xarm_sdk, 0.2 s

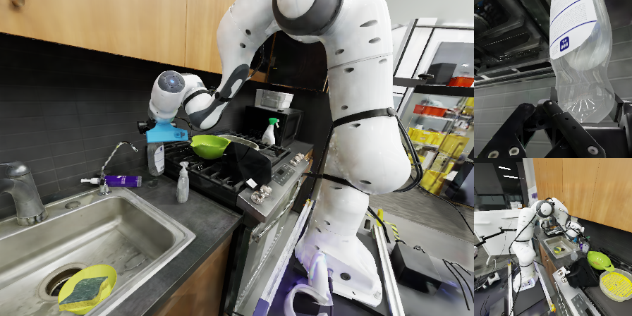R 716 -20 354, 65 -36 -67, 48 88 0, 57. Camera 64 504 607, 41 -83 -37, -86 -49 14
arm.set_servo_cartesian([716.4, -19.6, 354.4, -179.7, 48.0, 151.6])
arm.set_gripper_position(552)

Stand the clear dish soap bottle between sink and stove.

arm.set_servo_cartesian([719.6, -18.4, 355.3, -180.3, 48.2, 151.2])
arm.set_gripper_position(165)
